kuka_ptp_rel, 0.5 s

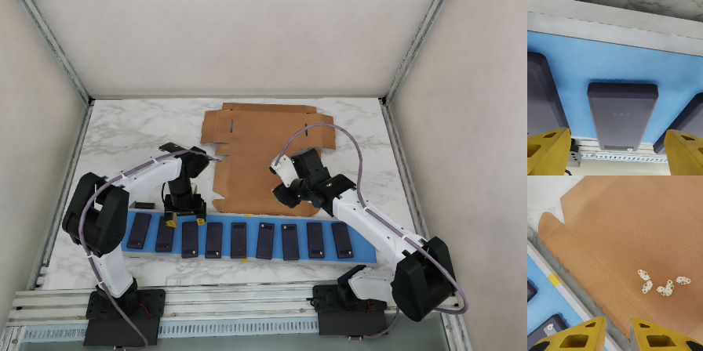R joints 31 72 51 -33 -8 -12, 276 -119 146, 44 41 -80, 69 -73 0, 15. L joints -29 105 72 -74 9 -33, 208 151 66, -33 -1 -94, 7 -100 -2, 60. Camera -157 -26 977, 50 -5 -87, -3 -100 4

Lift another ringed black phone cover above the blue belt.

R: PTP_REL {A1 0.00, A2 0.00, A3 0.00, A4 0.24, A5 0.00, A6 0.00}
R: GRIP(14.9)
L: PTP_REL {A1 -0.01, A2 1.14, A3 -2.15, A4 3.29, A5 0.00, A6 -0.01}
L: GRIP(60.4)
